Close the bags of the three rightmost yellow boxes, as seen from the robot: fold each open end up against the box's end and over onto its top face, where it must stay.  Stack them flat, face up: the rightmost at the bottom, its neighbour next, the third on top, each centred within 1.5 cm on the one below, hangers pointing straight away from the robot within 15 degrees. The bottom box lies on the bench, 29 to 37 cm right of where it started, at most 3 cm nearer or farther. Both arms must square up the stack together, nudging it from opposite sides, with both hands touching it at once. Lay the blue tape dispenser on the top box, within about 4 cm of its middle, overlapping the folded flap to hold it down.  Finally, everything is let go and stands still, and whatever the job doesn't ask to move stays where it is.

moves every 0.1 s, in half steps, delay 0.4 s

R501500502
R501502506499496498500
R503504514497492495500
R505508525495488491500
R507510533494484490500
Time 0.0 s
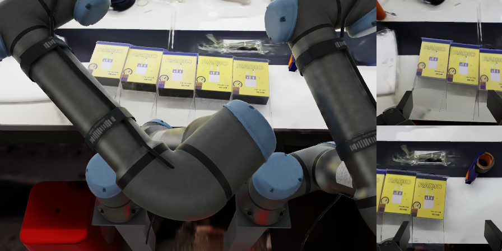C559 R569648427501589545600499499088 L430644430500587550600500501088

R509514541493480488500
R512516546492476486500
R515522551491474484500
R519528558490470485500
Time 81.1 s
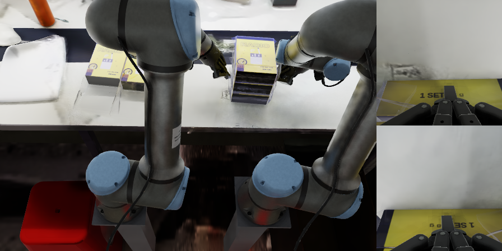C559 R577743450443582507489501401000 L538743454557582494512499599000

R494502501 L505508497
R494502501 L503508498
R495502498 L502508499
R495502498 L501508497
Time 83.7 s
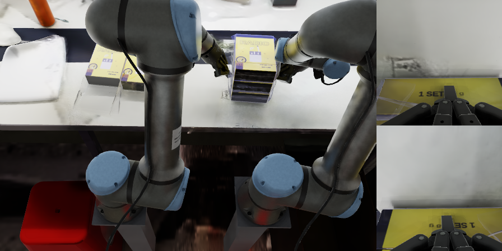C559 R576741450443582507489500401000 L539741454557582493511500599000

R495500503 L503500498
R496500500 L503500498
R496500500 L503500498
R496500500 L503500498
R494500501 L503500498
R494500501 L503500498
R506500503498496501500 L516500496500496500500
R516500505498494501500 L526500493500494500500
R526500506500490500500 L535500490500490500500
R526500506501490502500 L534502488499492498500
R526500506501490502500 L536502487499490498500
R526500506499490503500 L536504487499492498500
R527500503498494501500 L538506490
R528502501 L537506493
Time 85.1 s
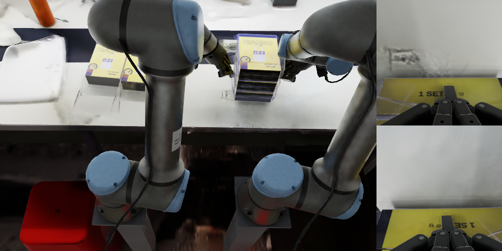C559 R580741450444582504492500400000 L542740454557582497507499600000

R530502500 L538506495
R525502500 L534504495
R525500500 L535506497
R525502500 L535506497
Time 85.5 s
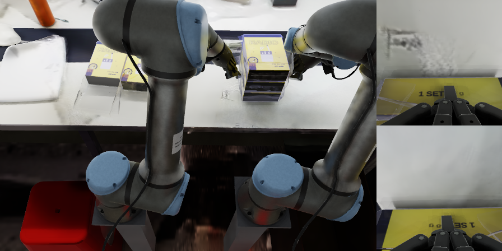C559 R586740451443582501497500400000 L548740452557582500502499600000

R528502501 L539506497
R525502500 L535504497
R525500500 L537504496
R525500500 L537504496
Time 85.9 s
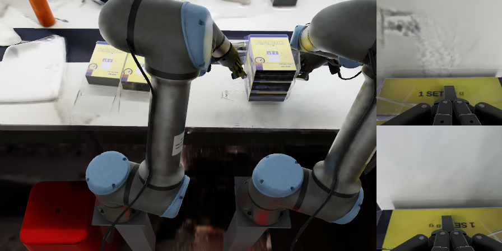C559 R591740451443582501497500400000 L553740452557582499502499600000

R528502501 L538504495
R525502500 L534504495
R525502500 L535506497
R527502499 L537506496
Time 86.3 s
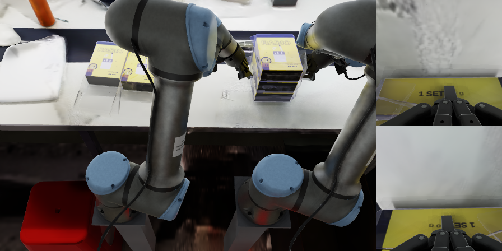C559 R597740451443582501497500400000 L559740452557582499502499600000

R530502500 L539506497
R525502500 L534504495
R525502500 L535504497
R525502500 L535506497
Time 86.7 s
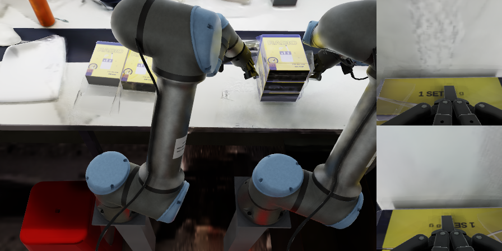C559 R603740451443582501497500400000 L565740452557582499502499600000

R530502500 L539506497
R525502500 L534506495
R524502498 L534506495
R525502500 L534506495
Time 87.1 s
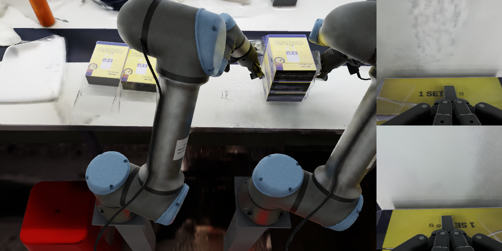C559 R608740451443582501497500400000 L570740452557582499502499600000

R527502499 L537506497
R525502500 L535504497
R525502500 L535504497
R525502500 L536506494
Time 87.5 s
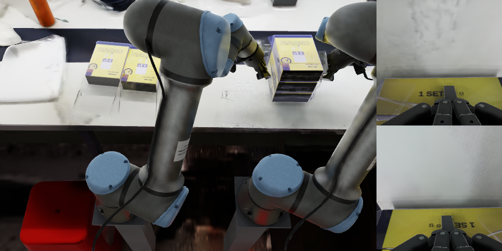C559 R614740450443582501497500400000 L576740452557582499502499600000

R530502500 L538506495
R525502500 L536506494
R525502500 L535506497
R525504500 L534506495
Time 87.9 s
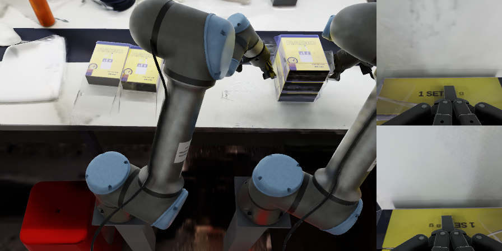C559 R619740450443582501497500400000 L581740452557582499502499600000

R529504498 L538506495
R524504498 L536506494
R525502500 L534508495
R525502500 L534506495
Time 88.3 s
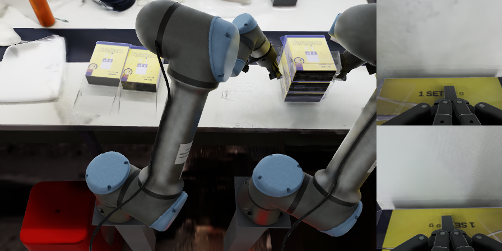C559 R625740450443582501497500400000 L587740452557582499502499600000

R527502499 L538506495
R524502498 L536506494
R525504500 L534508495
R525504500 L536506494
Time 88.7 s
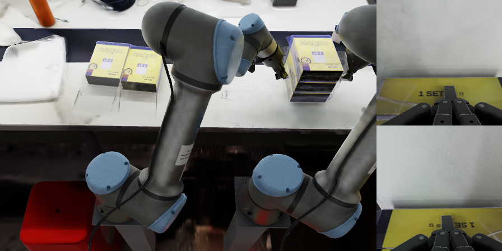C559 R631740450443582501497500400000 L593740451557582500502499600000

R528504501 L538508495
R524502498 L534506495
R524502498 L534508495
R524502498 L536506494
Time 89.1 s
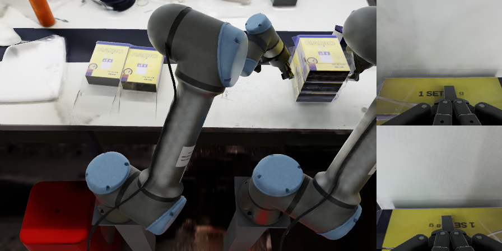C559 R636740450443582501497500400000 L598740451557582500502499600000

R528504501 L538508495
R523504501 L533506493
R525504500 L533508493
R525502500 L536506494
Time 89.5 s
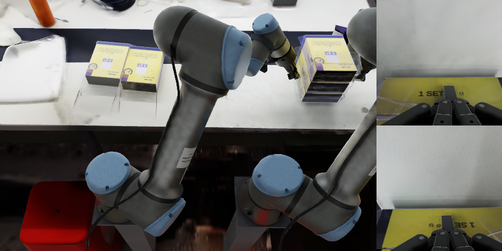C559 R642740450444583501497500400000 L604740451557582499502499600000

R529504498 L538508495
R524504498 L534508495
R520506498 L531510494
R519504501 L529510495
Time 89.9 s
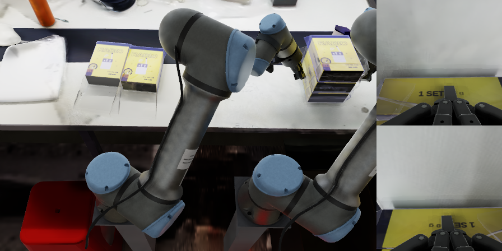C559 R647740450443582501497500400000 L610740451557582499502499600000

R513508499 L522512495
R507512501 L517516493
R500514500 L508518493
R498512501 L507516496
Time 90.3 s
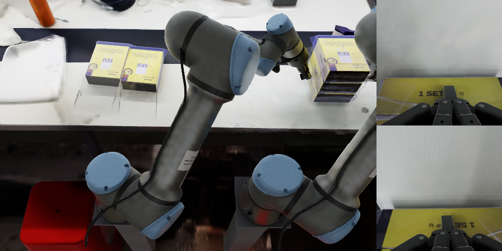C559 R653740449444583501497500400000 L615740451557582499502499600000

R500508500 L500512496
R504506500 L495510496
R512500500 L488504495
R516496500 L481498499
